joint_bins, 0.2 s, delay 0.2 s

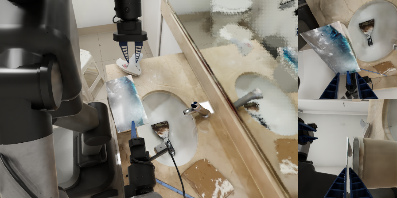R joints 3 -51 20 -74 34 -87 50, 197 -167 137, 8 100 2, 5 2 -100, 4. L joints -84 67 -57 -131 106 72 -71, 244 38 279, -8 -33 -94, 97 -23 0, 27. Camera 179 -461 740, 15 54 -83, 97 -25 1

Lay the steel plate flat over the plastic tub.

125 130 131 135 128 126 125 1 128 128 128 128 128 128 128 69
